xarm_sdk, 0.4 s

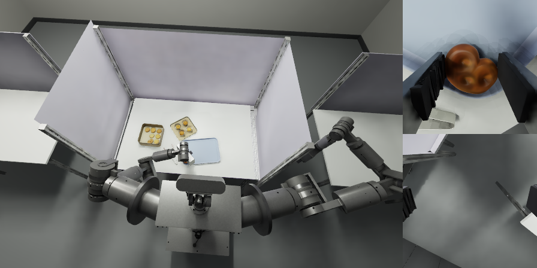R 291 -608 371, 1 0 -100, 64 -77 1, 96. L 335 135 27, 0 0 -100, -75 -67 0, 42. Camera -146 -4 1428, 46 2 -89, 7 -100 1
right.set_servo_cartesian([291.5, -608.3, 370.8, 179.3, -0.5, 40.0])
right.set_gripper_position(850)
left.set_servo_cartesian([334.9, 134.8, 26.8, -179.8, 0.0, -48.2])
left.set_gripper_position(372)

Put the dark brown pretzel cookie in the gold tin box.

left.set_servo_cartesian([335.8, 134.1, 63.0, -179.9, -0.1, -48.1])
left.set_gripper_position(349)
